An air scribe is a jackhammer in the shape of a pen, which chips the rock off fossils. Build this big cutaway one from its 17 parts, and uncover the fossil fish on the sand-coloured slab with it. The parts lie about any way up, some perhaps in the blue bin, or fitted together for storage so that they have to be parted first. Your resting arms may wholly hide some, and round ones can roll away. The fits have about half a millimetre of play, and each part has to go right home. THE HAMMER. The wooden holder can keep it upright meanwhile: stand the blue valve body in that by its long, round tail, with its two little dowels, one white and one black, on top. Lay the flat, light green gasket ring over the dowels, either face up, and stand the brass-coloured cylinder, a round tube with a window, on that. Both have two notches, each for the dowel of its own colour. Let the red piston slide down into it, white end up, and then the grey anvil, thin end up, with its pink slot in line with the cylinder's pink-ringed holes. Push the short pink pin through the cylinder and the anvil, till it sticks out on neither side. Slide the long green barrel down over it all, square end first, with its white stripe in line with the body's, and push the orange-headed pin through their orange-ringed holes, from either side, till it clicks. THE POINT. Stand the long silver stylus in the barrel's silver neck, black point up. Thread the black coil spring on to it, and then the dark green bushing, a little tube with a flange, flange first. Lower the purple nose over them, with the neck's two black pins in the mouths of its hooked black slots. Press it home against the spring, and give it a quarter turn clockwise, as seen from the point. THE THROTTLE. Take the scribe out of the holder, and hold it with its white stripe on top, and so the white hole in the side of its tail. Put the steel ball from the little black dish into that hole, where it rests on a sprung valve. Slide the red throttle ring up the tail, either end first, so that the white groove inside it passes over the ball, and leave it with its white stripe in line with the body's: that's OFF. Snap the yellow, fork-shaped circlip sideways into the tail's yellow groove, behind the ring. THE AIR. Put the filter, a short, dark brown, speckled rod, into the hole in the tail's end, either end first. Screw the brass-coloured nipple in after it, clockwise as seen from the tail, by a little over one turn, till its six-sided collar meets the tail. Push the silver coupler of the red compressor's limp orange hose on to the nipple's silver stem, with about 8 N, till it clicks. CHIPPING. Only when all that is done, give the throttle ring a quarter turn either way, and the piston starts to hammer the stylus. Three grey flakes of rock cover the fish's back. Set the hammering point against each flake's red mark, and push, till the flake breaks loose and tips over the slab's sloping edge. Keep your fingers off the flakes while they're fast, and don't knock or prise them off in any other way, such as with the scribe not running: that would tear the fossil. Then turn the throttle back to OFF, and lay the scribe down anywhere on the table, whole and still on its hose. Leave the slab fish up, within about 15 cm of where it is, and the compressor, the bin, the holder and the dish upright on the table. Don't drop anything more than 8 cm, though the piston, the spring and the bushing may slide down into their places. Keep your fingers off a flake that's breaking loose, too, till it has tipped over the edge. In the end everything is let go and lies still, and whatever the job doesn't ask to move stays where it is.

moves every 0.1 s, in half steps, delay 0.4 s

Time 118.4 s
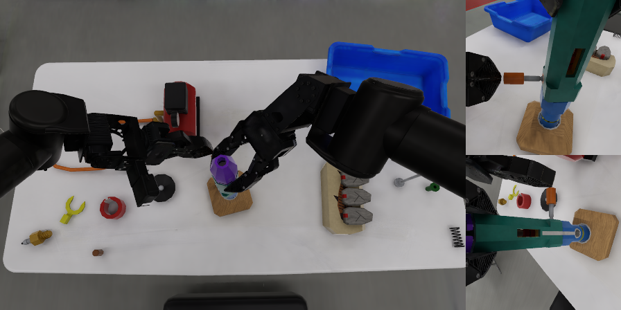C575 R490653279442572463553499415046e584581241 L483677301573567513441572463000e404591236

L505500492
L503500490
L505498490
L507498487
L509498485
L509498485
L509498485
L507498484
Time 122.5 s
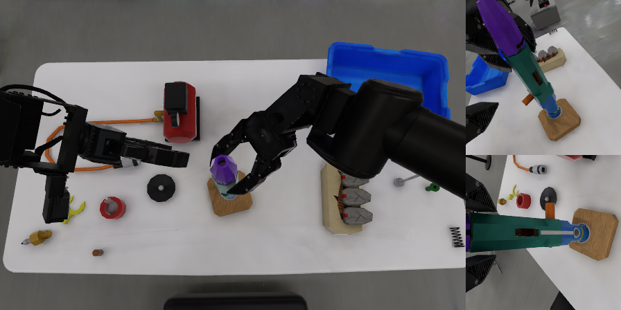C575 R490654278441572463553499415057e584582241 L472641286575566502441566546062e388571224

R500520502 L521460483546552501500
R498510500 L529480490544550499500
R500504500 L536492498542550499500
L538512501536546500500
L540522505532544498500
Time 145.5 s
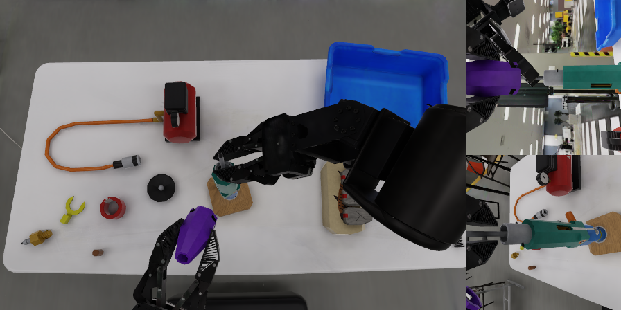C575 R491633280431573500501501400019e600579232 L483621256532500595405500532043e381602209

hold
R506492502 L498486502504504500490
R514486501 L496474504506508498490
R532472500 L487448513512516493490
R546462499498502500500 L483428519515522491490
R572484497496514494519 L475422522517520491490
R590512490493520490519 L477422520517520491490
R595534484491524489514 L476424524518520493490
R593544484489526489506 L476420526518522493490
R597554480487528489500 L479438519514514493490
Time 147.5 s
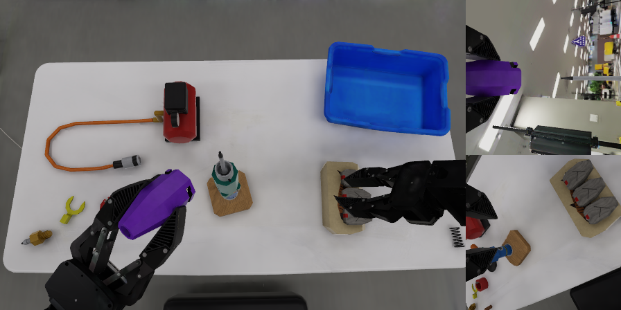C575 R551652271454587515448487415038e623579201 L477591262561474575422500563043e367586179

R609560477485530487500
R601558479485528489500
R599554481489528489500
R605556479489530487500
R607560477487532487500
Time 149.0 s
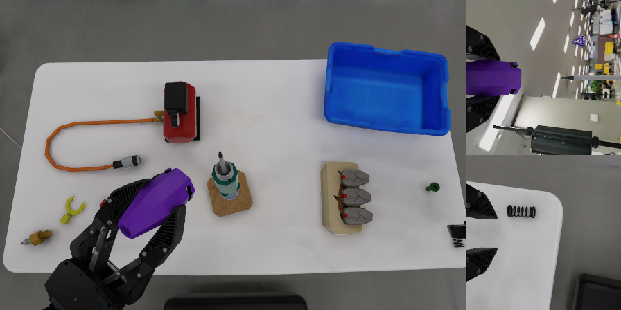C575 R631696255496600502401497486038e625586194 L477591263561474575422500563043e367586179

hold
hold
hold
hold
R496510500500498502500
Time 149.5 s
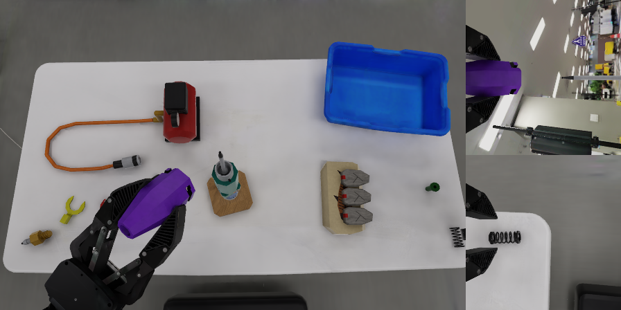C575 R639699254501600500400501493038e624590197 L477591263561474575422500563043e367586179

R494520496
R497532492498496498500
R499534492
R500532494
R504524494500498498500
R504520496
R504516496
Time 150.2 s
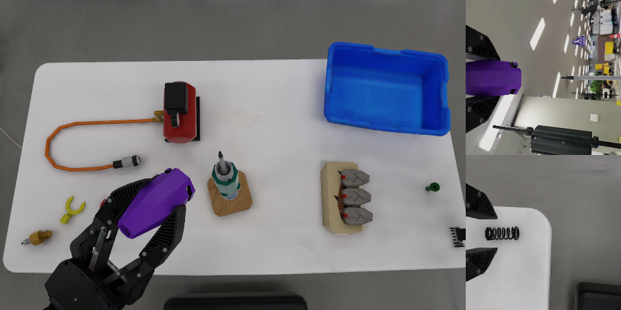C575 R637704254499600500400499492038e623591198 L477591263561474575422500563043e367586179

R504516498
R506516498
R506512498
R506510496
R504510498
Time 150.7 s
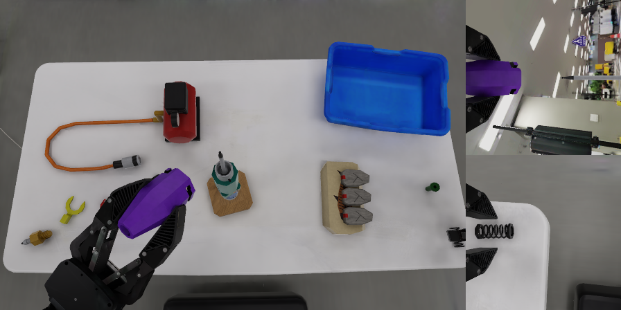C575 R636709253499600500400499491038e622593199 L477591263561474575422500563043e367586179

R504508498500498498472
R504502498500498498472
R506500498498500498479
R506500498498500498491
R506500500500498498491
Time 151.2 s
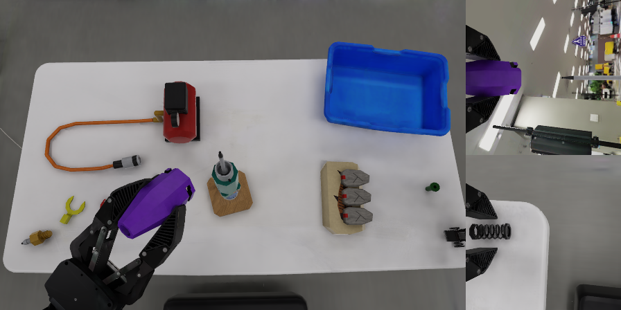C575 R636712253499600500400499491035e622595200 L477591263561474575422500563043e367586179

R504500498500498500491
hold
hold
hold
hold
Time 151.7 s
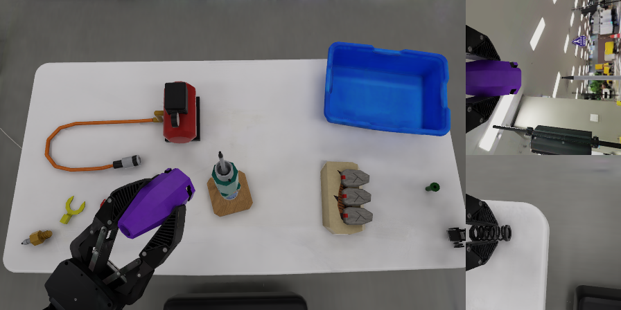C575 R637712253500600500400500490020e621595200 L477591263561474575422500563043e367586179

hold
R500494500
R500488500
R492468507504500500490
R487452511506500502490
R453438523513496509490
R428430531521492511490
R412426534525490514490
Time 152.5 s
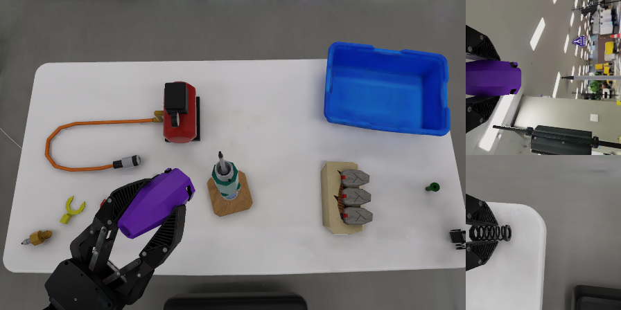C575 R637710252500600499400500490020e622593198 L477591263561474575422500563043e367586179

R406428532525490514490
R410430530525490514490
R412430528525490514490
R412424528525490514490
R404416528527488516490
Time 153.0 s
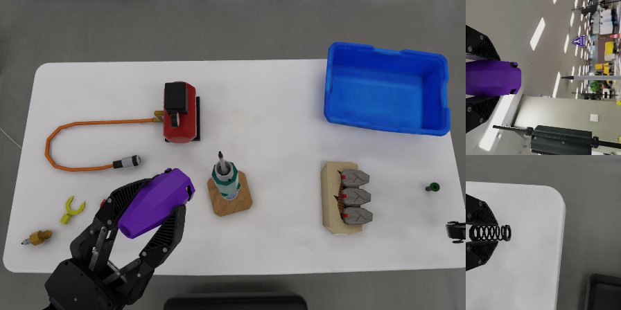C575 R624695257493599513401495485020e626585188 L477591263561474575422500563043e367586179

R408416528527490514490
R413420524523490515490
R411418522525490516490
R409414522527490516490
R409414518525490514490e496470474
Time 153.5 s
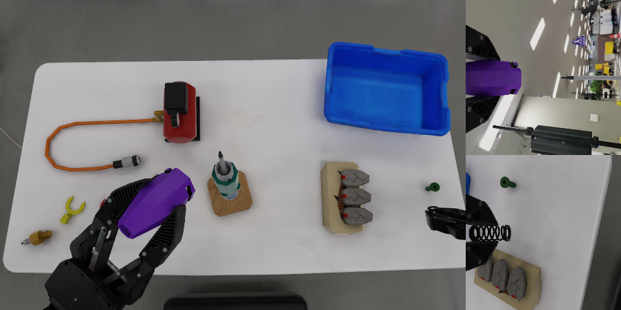C575 R600674264478591536404488473020e628576176 L477591263561474575422500563043e367586179

R411414520525490514490e497470478
R417420514523490515490
R419422511521490515490
R413414514525490516490
R407408516527488516490
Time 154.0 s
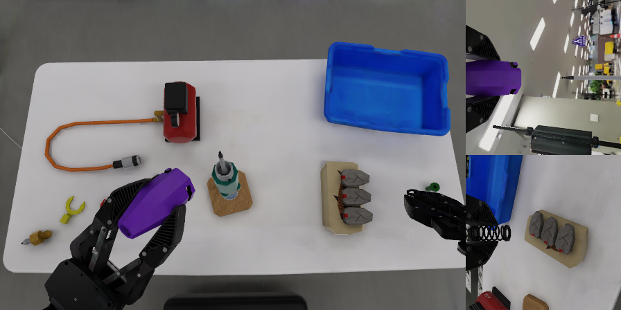C575 R580655270465578551409484463020e628571168 L477591263561474575422500563043e367586179

R409412512525488516490
R411410512525488516490
R414420510523488515490
R418426509523490515490
R414426508525488514490
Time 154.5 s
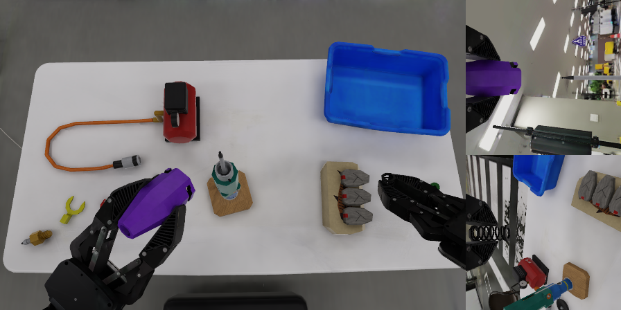C575 R559635274451560563415482450020e627568164 L477591263561474575422500563043e367586179

R408424508527486514490
R408430508525486512490
R410438506523484513490
R400440507525480512490
R392444507527480512490
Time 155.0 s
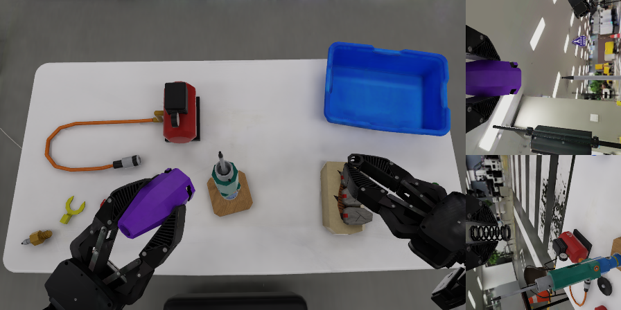C575 R538615277438538568423484438020e628571169 L477591263561474575422500563043e367586179

R382458508527476514490
R378474508525472512490
R396498509519476509490
R414512508514478507490e461576571
R448520505508486505490e472560538
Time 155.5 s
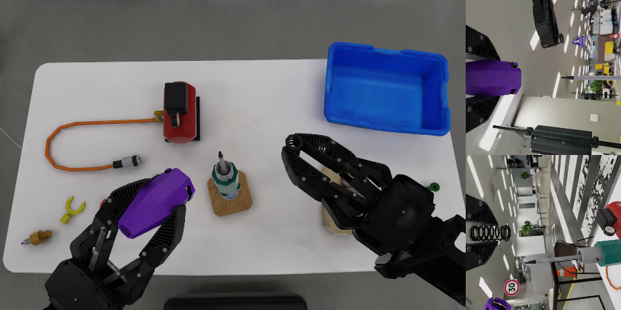C575 R512599279424515563436493424020e627580186 L477591263561474575422500563043e367586179

R478516505502496504490
R494508502
hold
hold
hold
